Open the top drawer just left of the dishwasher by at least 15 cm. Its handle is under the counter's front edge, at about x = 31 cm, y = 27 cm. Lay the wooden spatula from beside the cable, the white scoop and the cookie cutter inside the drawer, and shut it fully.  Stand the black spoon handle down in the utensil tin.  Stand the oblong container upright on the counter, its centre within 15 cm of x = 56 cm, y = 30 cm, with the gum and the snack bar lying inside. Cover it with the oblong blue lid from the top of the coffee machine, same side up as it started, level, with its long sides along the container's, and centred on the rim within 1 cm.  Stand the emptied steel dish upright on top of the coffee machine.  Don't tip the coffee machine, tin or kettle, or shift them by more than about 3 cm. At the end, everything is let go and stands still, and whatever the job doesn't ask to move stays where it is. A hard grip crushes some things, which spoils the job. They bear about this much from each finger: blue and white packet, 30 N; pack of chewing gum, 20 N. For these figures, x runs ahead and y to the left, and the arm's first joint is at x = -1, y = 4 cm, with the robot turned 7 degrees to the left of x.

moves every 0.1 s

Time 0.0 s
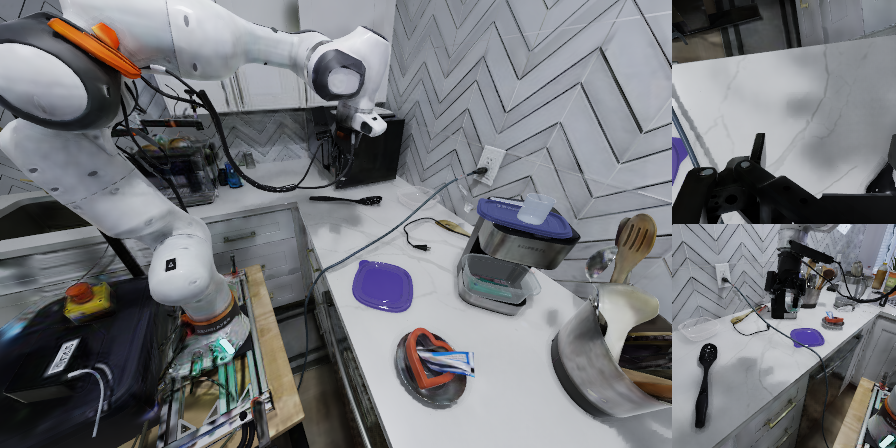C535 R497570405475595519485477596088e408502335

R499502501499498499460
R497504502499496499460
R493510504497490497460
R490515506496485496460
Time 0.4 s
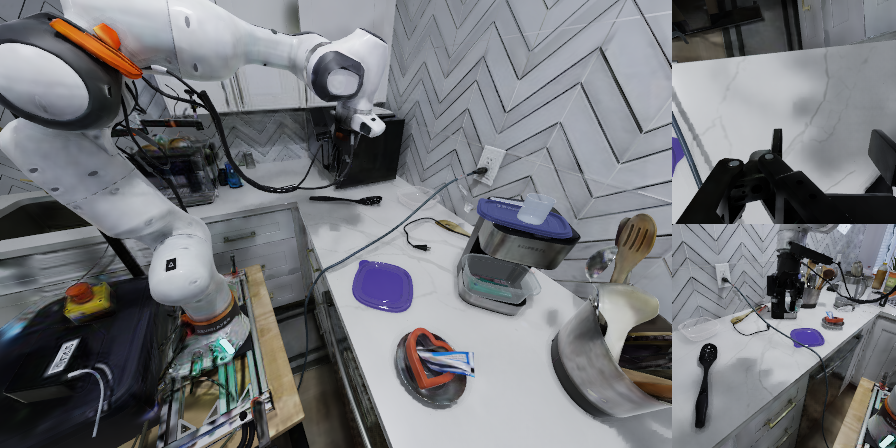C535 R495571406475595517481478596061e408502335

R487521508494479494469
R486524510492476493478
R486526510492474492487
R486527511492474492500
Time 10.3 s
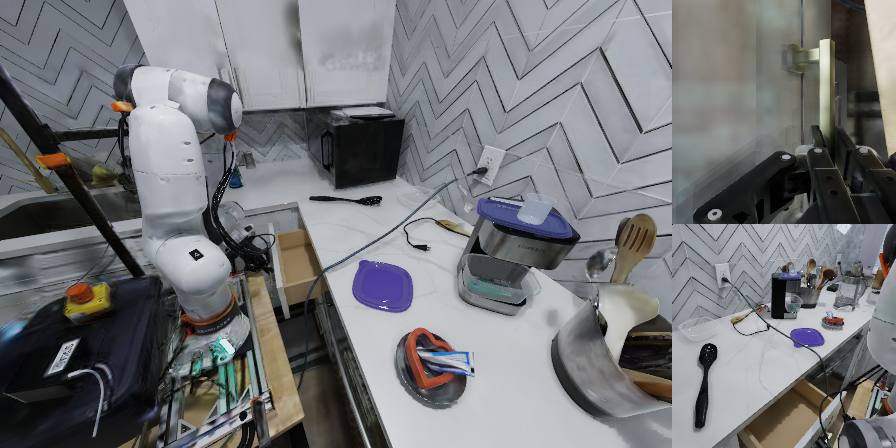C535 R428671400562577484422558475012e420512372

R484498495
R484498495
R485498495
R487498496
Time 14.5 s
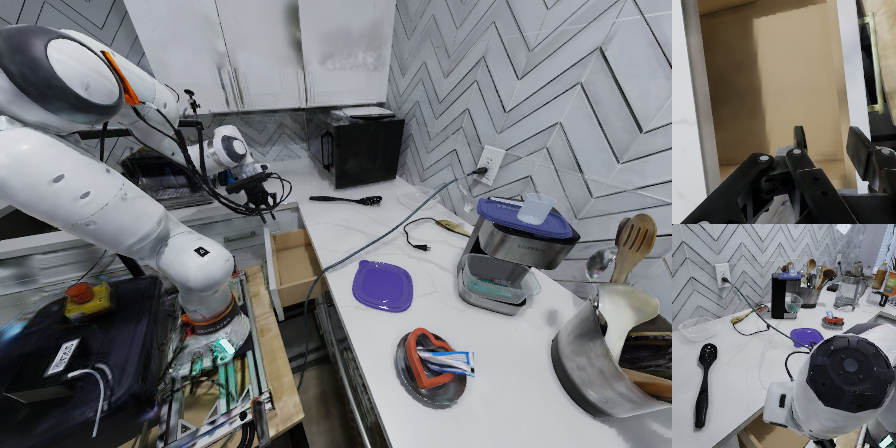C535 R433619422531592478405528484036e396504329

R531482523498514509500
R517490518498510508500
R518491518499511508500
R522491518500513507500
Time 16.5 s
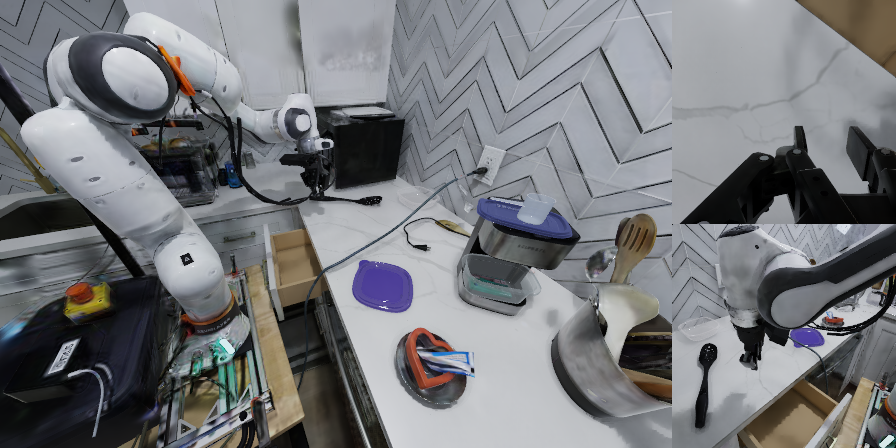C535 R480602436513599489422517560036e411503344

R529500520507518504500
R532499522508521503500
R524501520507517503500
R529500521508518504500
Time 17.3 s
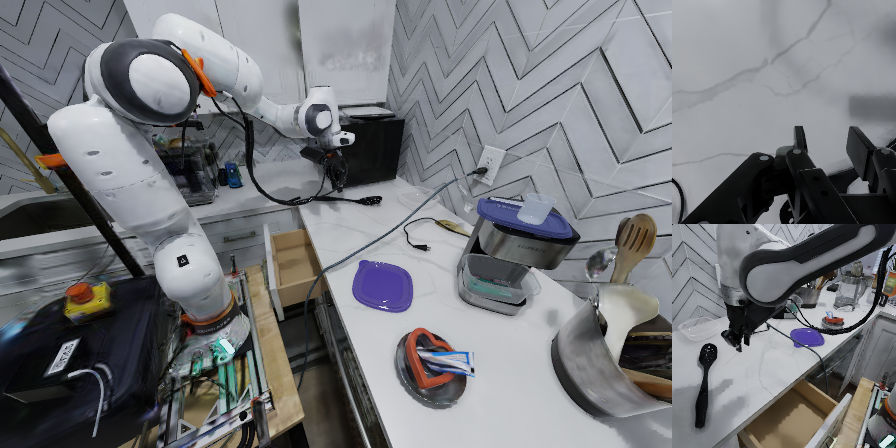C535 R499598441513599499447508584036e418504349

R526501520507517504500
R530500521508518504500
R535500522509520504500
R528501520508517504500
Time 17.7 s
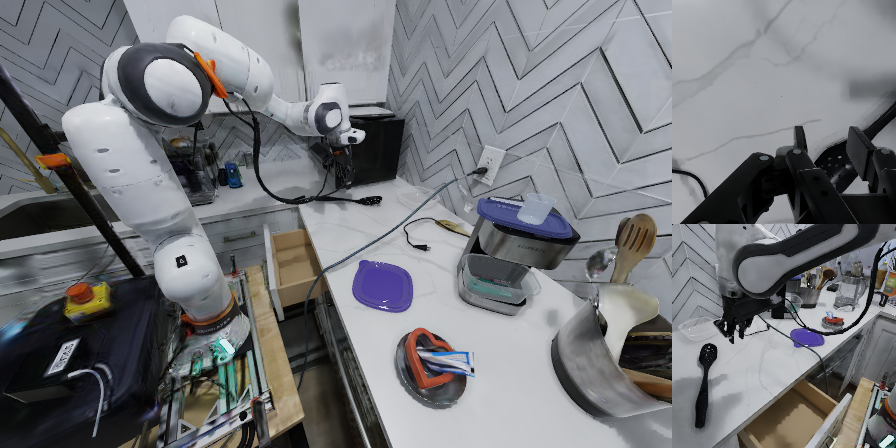C535 R509595444515599505465501594036e423505351

R533503519507518503500
R537504518507519501500
R531505517506516501500
R537508512503516499500
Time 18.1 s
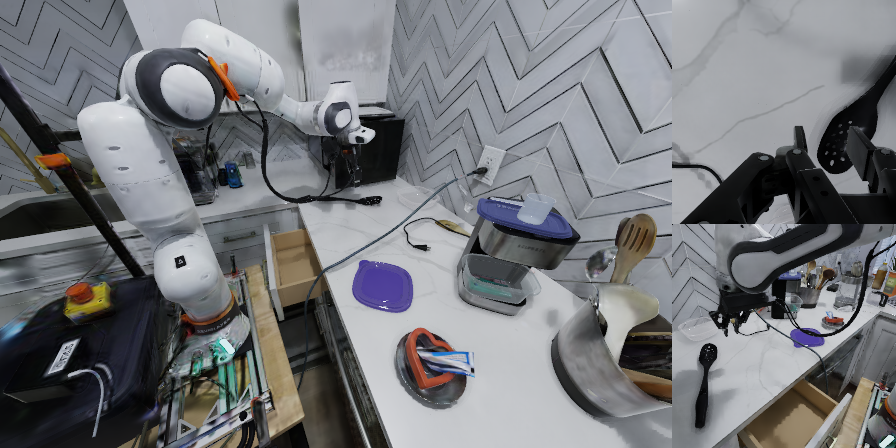C535 R519594446517598508481495598036e427506353

R542511507501516497500
R543511505500515496500
R547514503499515495500
R549516501498516494500
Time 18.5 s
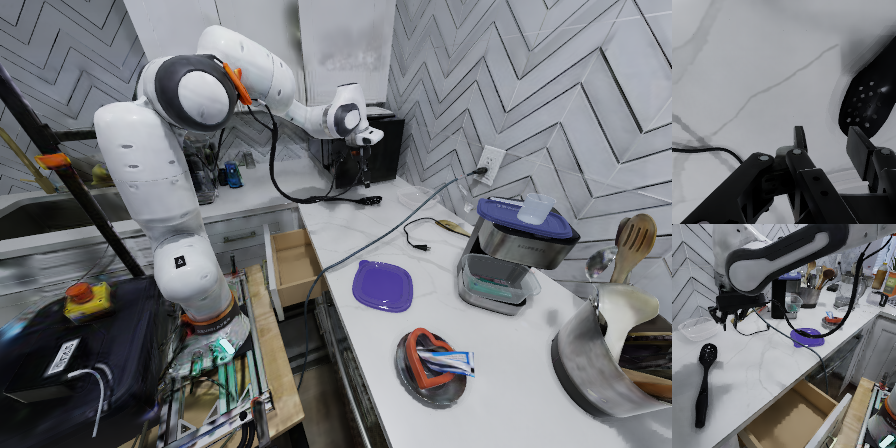C535 R530595444524597505495496600036e432508356

R551517500497516493500
R552518500497516493500
R553518500497516493500
R552518500497516492500
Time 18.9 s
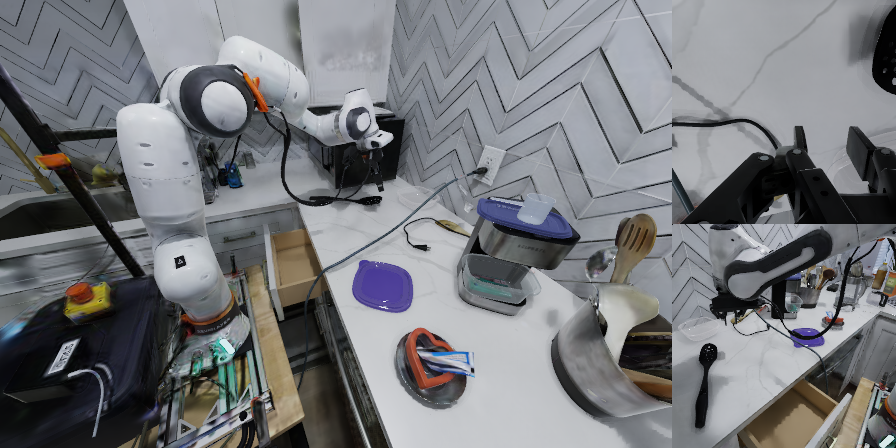C535 R544597441533594497511499599036e438511360

R552518501496516492500
R552519501496516492500
R551519501496516492500
R552519499496516493500
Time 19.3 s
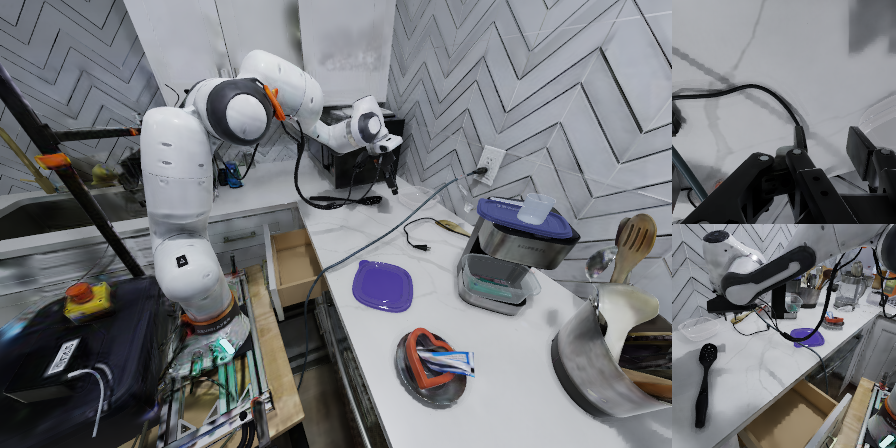C535 R559600438542590489525500597036e445516365

R552519498495516493500
R551519497495517493500
R552519497495517492500
R552520497495517492500
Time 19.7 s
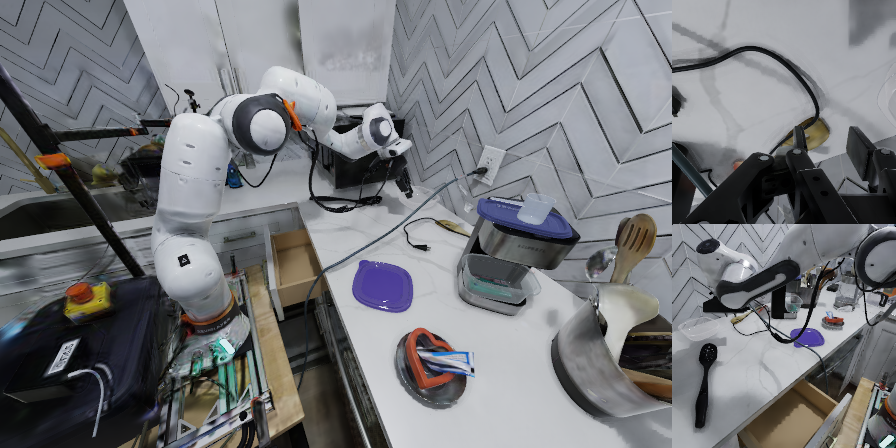C535 R571602435547586480538501593036e451522370

R550519498495516492500
R538518501496513495500
R533517502497511495500
R529515501497510496500
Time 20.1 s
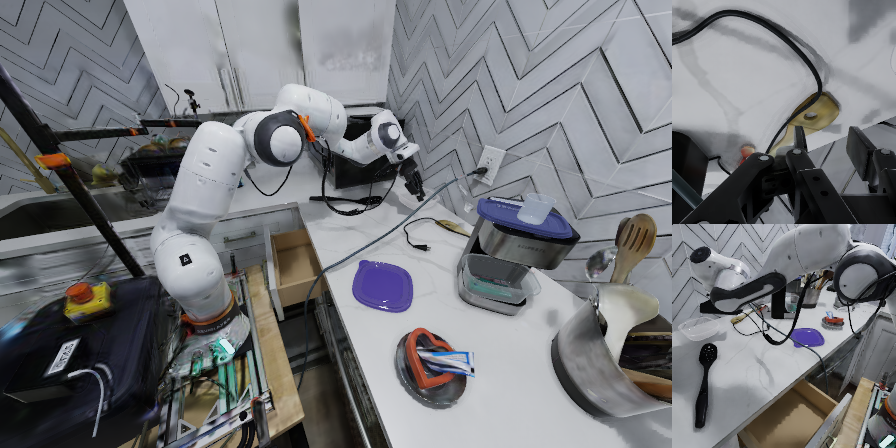C535 R584604432550581471550500587036e458532376

R527514500497510496500
R524514500497509497500
R521515501498508498500
R517515501498507498500
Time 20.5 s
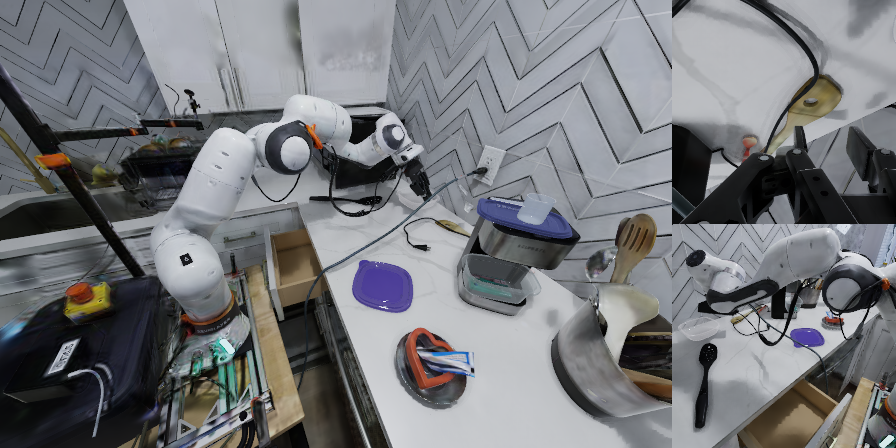C535 R589605431552579467555500584036e461537379

R512514501498505499500
R511514501498505500500
R510513500498505500500
R511514499498505499500
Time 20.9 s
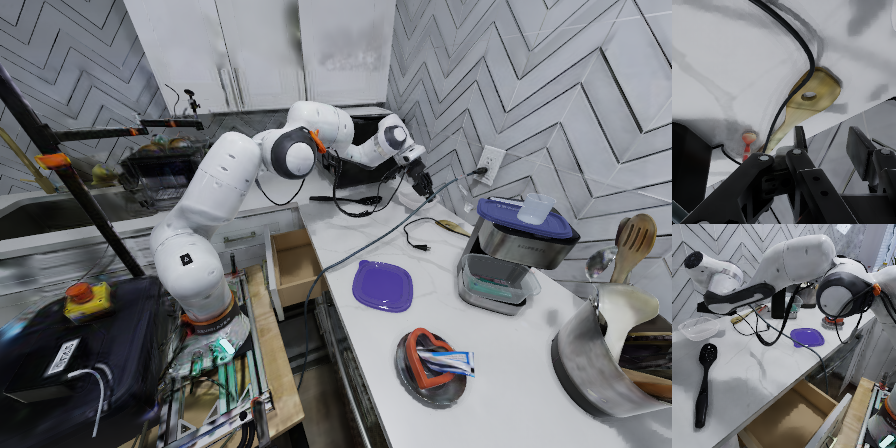C535 R592605431552577464558499582036e463541381

R512515499498505499500
R509515499499505500500
R506515500499504501500
R504514501499503501500
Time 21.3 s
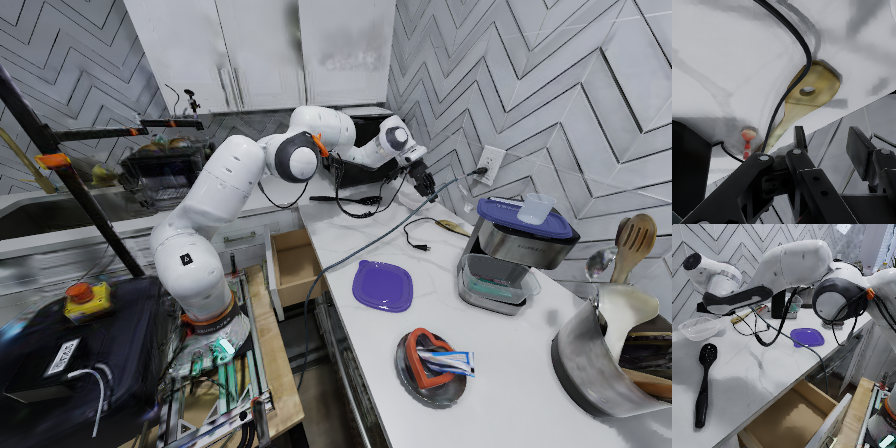C535 R595605431553576462559499581036e465544382

R502514501499503501500
R501513500499503502500
R501513499499503502500
R501512501
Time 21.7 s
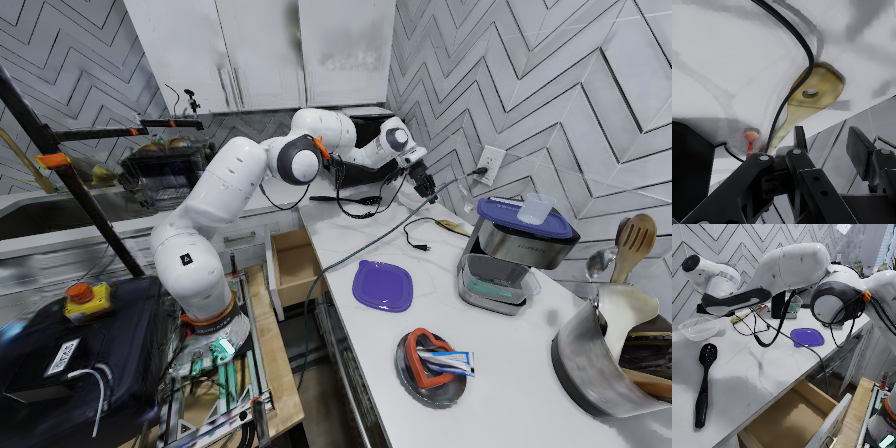C535 R595606430552576461560500580036e465546383

R501509502
R501505502
hold
hold
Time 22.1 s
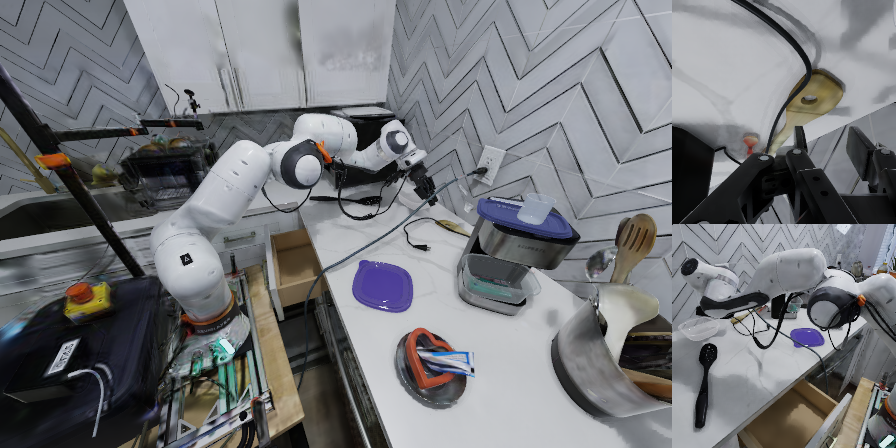C535 R595609431551576460561501579036e467549384

hold
hold
R498501499
R498501499
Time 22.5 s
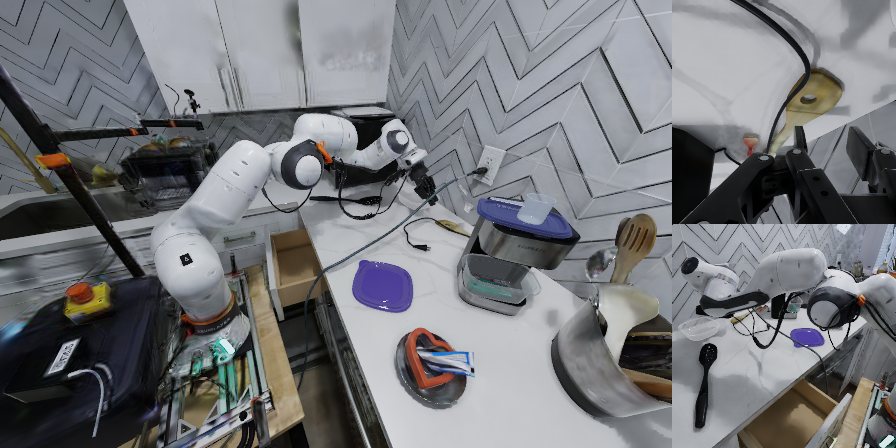C535 R595609431551576460562500579036e467549383

hold
hold
R498499500
hold
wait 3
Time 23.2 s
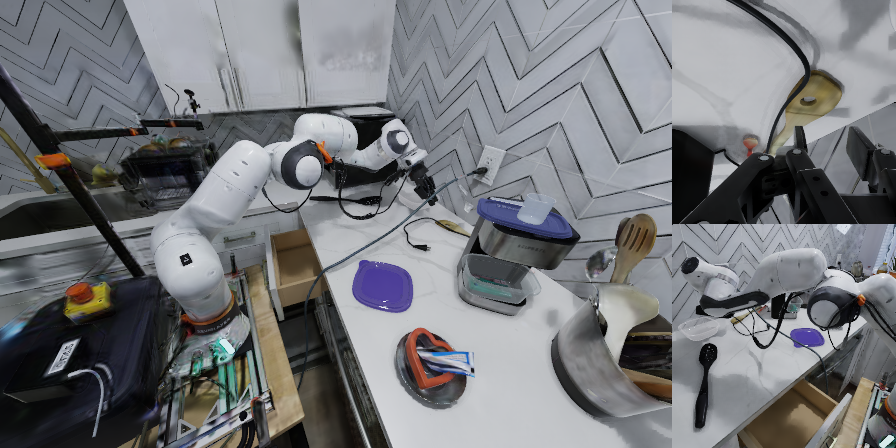C535 R595609431551577460561500579036e467549383

hold
hold
hold
hold
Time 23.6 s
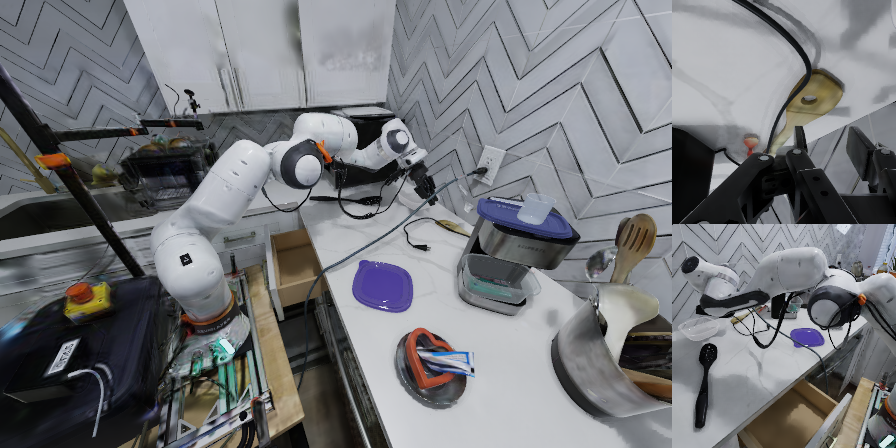C535 R595609431550577460561500579036e467549383

hold
hold
hold
hold
hold
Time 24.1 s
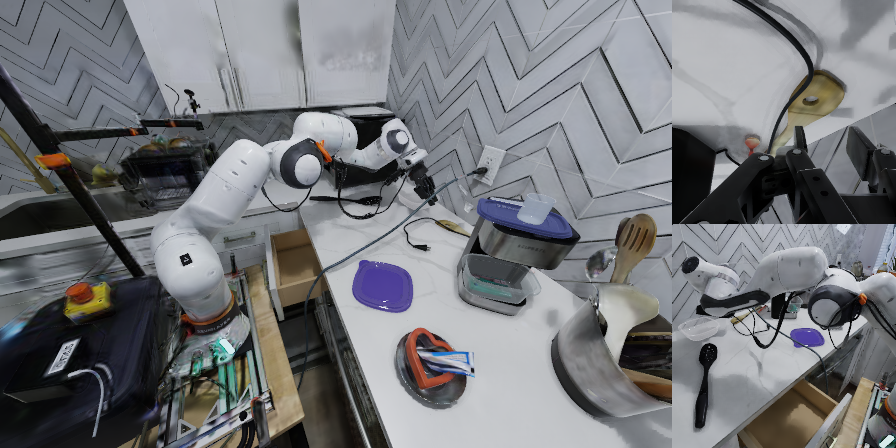C535 R595609431550577460561501579036e466548383

R501503502500499499472
R501506504500499499472
R501514508500498499476
R502521511500497499485
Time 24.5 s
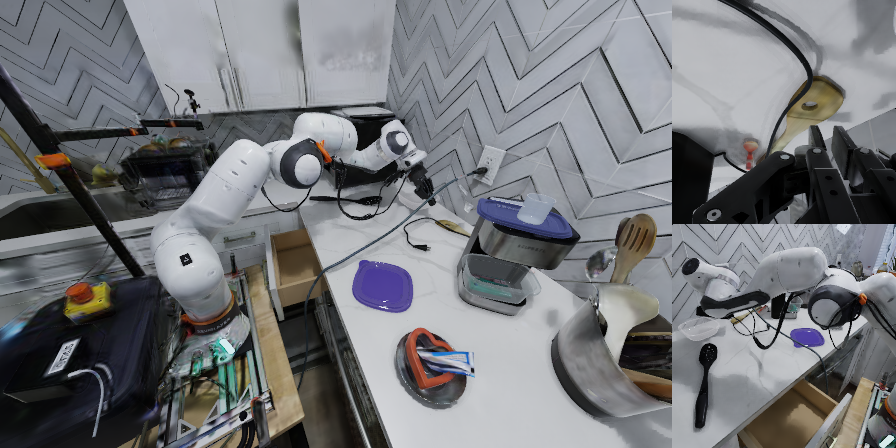C535 R594611432550577461560501580011e466549383

R504528513500497499494
R507532512500497498500
R511532508
R515529504
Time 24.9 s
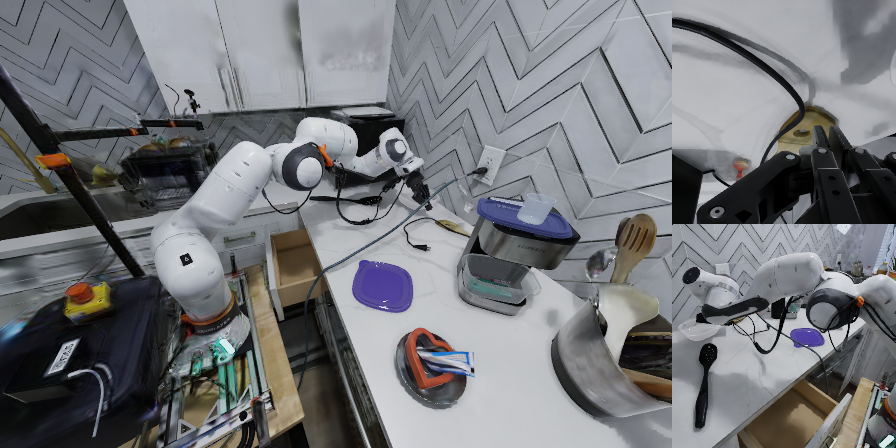C535 R594618434550578463558502582008e467550384

R514520502
R517515499501501497500
R518511498501501496500
R519510498501501496500
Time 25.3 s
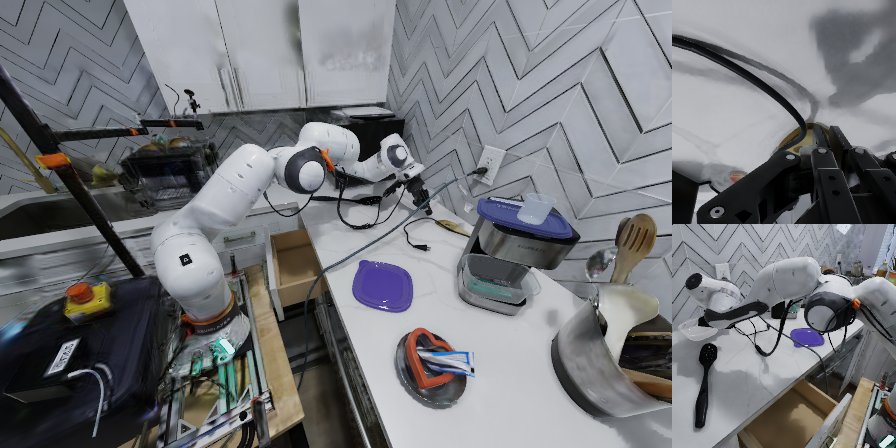C535 R595623433550578463557502582008e468553384

R517509500501501496500
R517509501500501496500
R517509501500501496500
R517510501500500496500
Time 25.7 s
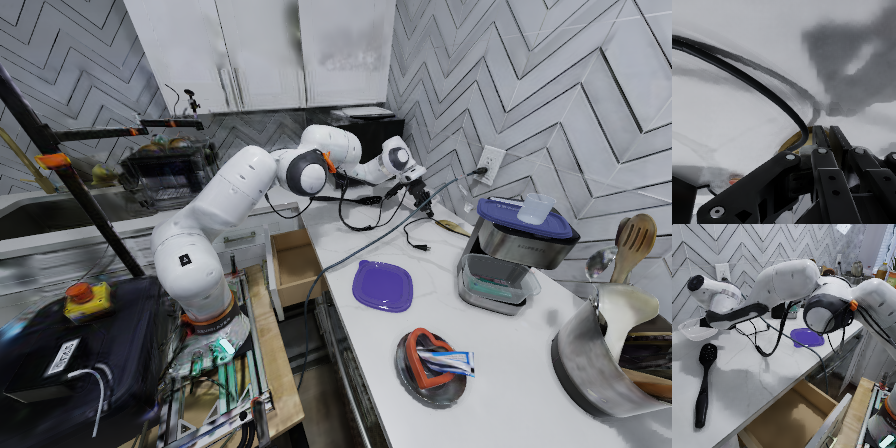C535 R596625432550578463558502582008e469554384

R516509501500500496500
R516508501500500496500
R515506501500500496500
R515504502500500496500
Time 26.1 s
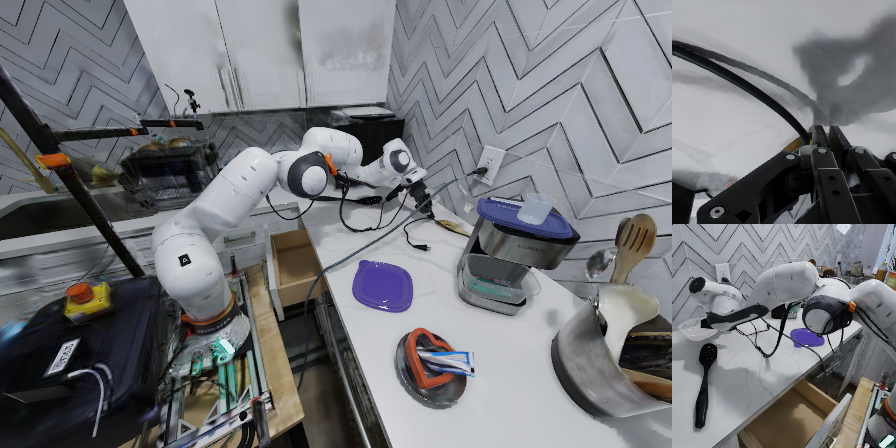C535 R598627431550578463557502582008e470556384

R514503502500500497500
R513503502500500497500
R512503502500500497500
R511503503500500497500
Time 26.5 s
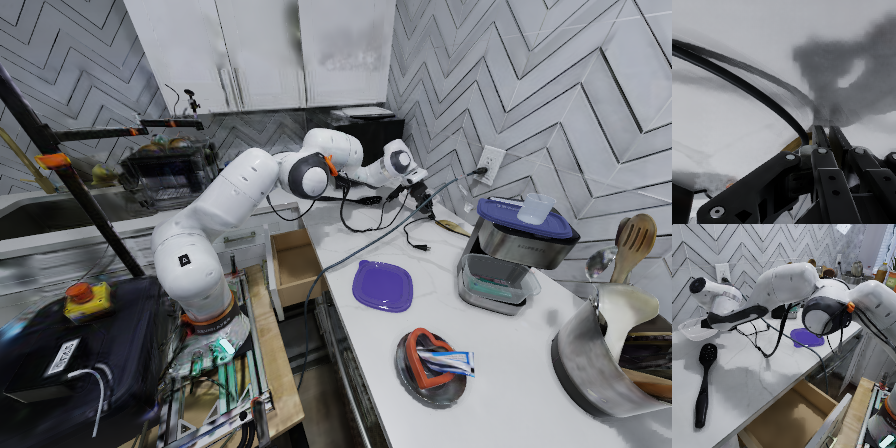C535 R598627431550578463558502582008e470556384

R511502503500500497500
R509499504500500497500
R507496504
R504496503
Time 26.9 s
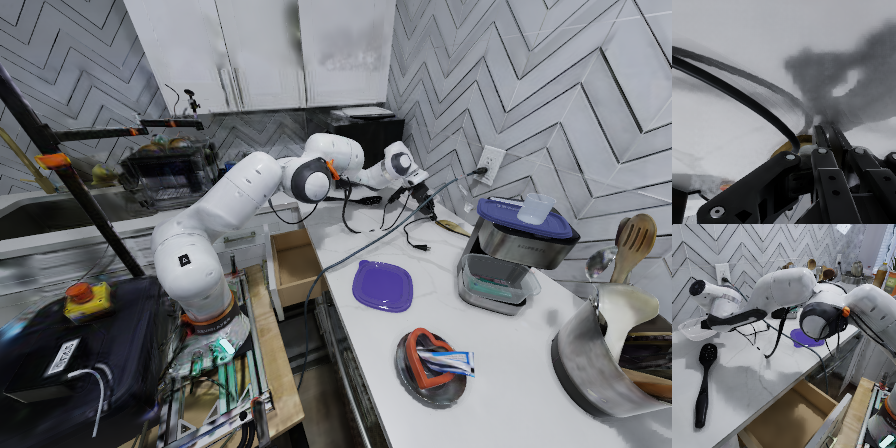C535 R601629432552577463558501582008e471560384

R501496501
R500497499
R499497498
R498498498
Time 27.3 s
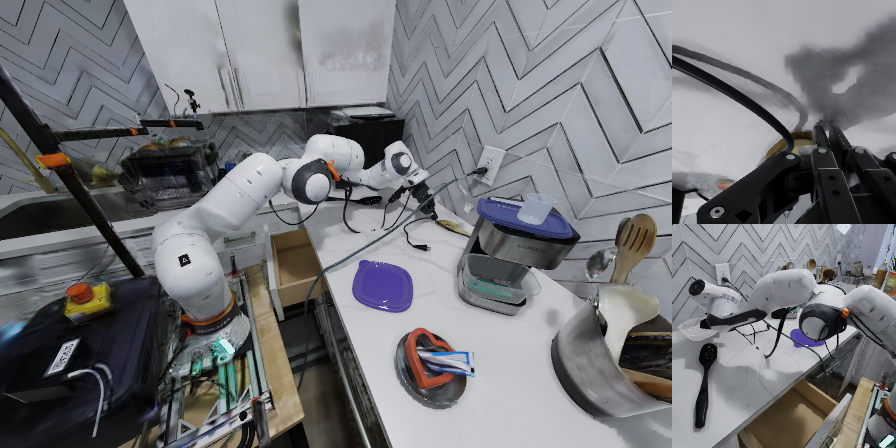C535 R601628432553577463557500582008e471561384

R498499499
R498499499
R498499499
R498499499
R498499499
R498499499
R498499499
R498499499
R498499499
R498499499
R498499499
R498499499
R497499498500500500540
R496500496500500500540
R494501493500500500540
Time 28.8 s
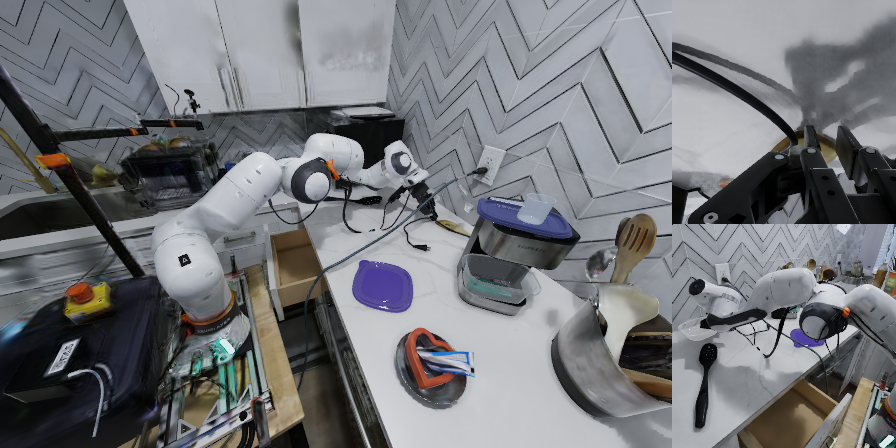C535 R601628432552577462558501582024e471560384

R493502491500500500540
R493502490501500499540
R493503490501499499536
R492503489501499499527
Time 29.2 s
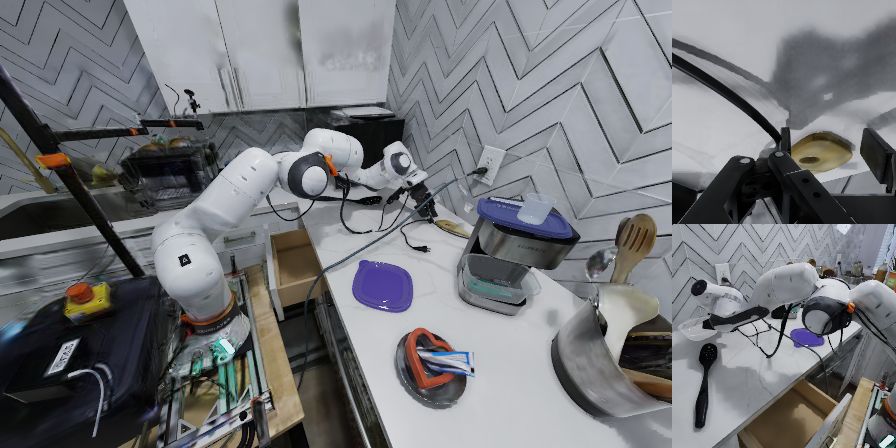C535 R599628429551577462559501581059e470555383

R492503489501499499519
R493498491501499499510
R494493493
R496489496
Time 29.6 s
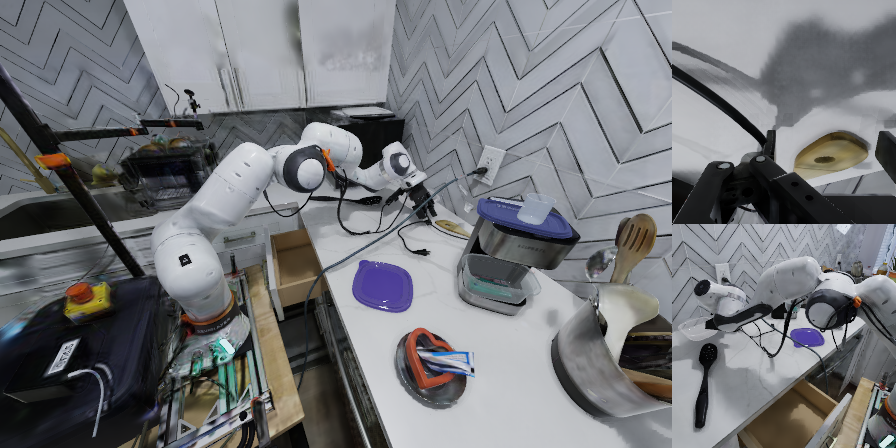C535 R597628426551577461559502581074e468551382

R499486497
R508491497
R516497496
R516502496
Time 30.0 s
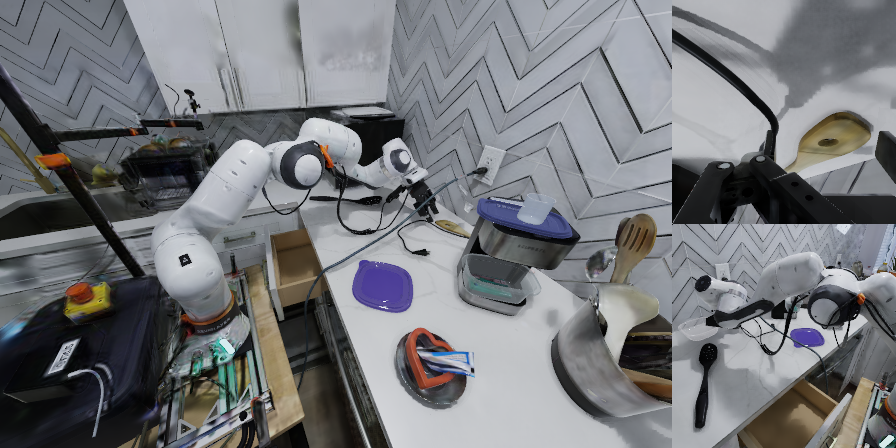C535 R597624425552576461559501580074e468548382

R520505498
R523507500
R524508502
R523510503
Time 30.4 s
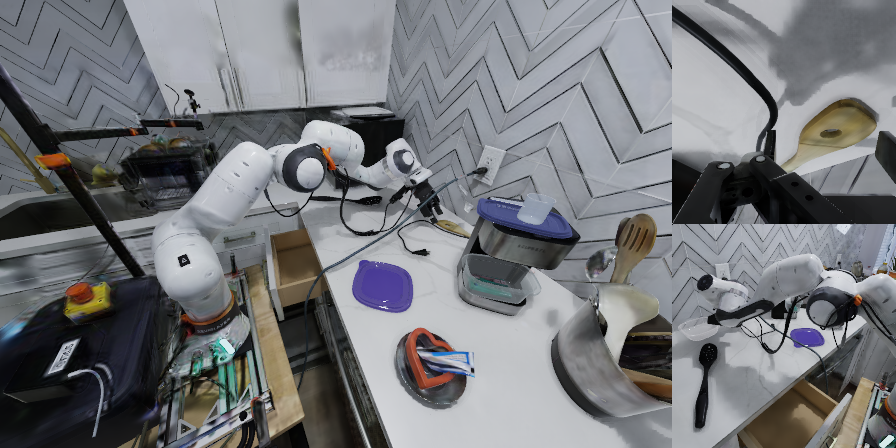C535 R601624423552576461559501580074e469551381

R520510504
R518510504
R517509504
R517509504
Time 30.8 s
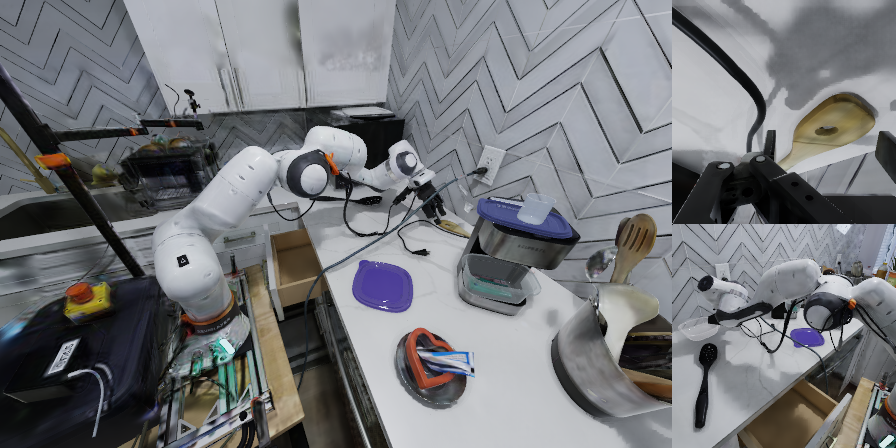C535 R604624422553575461559501581074e471554381

R515508504502498502500
R513508504502498502500
R510508505502498502500
R508508505
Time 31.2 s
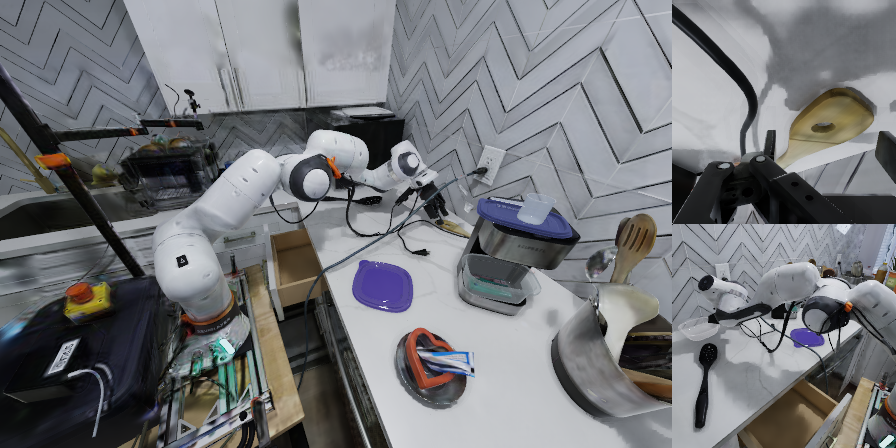C535 R606625422553575461559501581074e473557381

R506508505
R506508505
R506505504
R506501504
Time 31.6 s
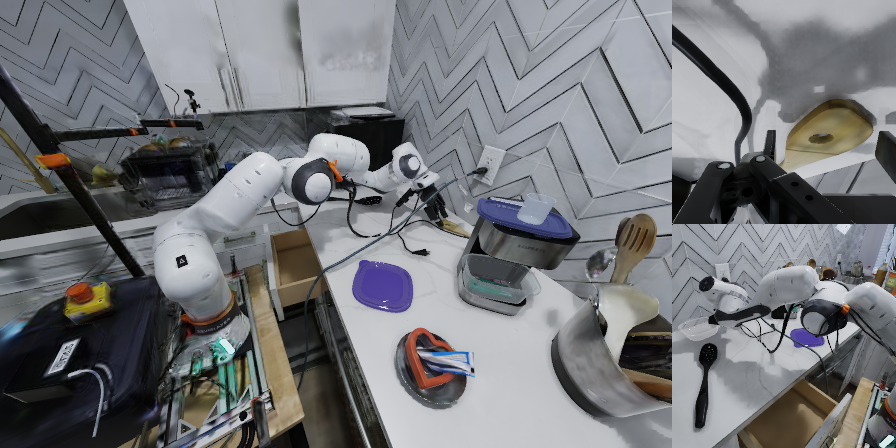C535 R607627422552577462558501581074e474559381

R504498504
R502497503
R500497502
R499498501
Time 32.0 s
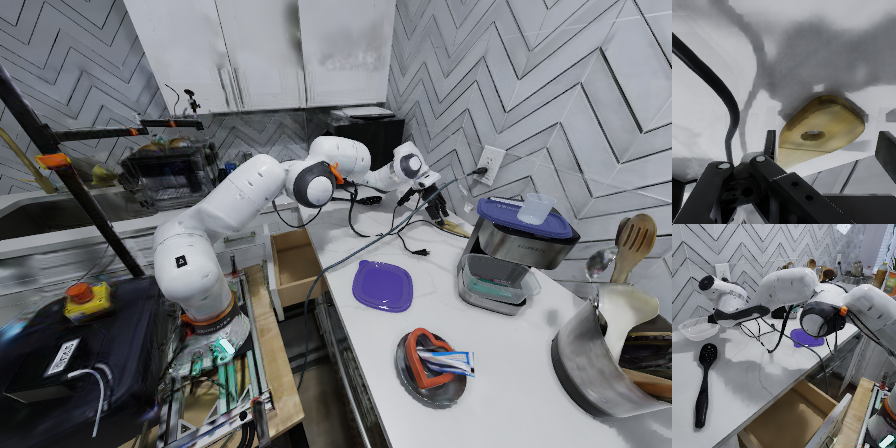C535 R608627423552577463558500582074e474561381

hold
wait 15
R500500499
R501502498
R502504497
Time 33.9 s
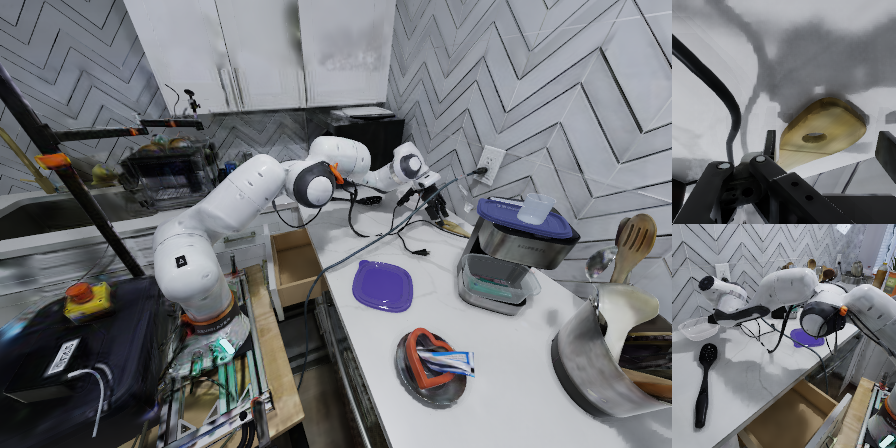C535 R608627423552577463558500582074e474561381

R504506497
R505507496
R506507496
R507507497
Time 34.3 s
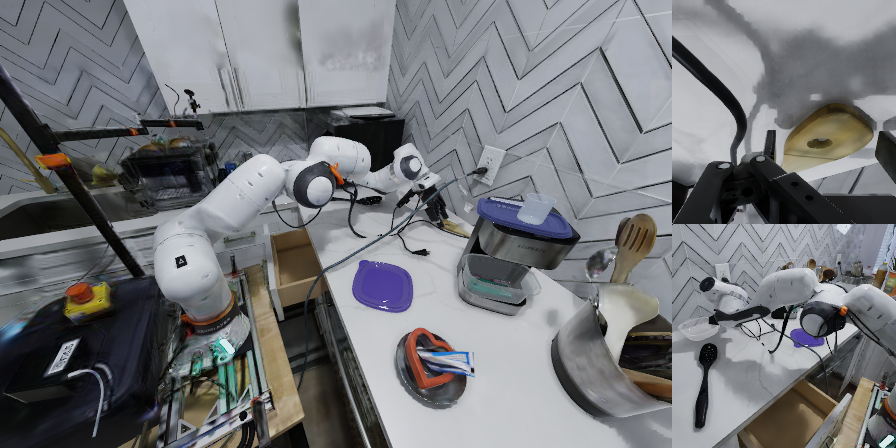C535 R608629422551577462558501581074e474561381

R507506498
R507505500
R507503501
R507503501
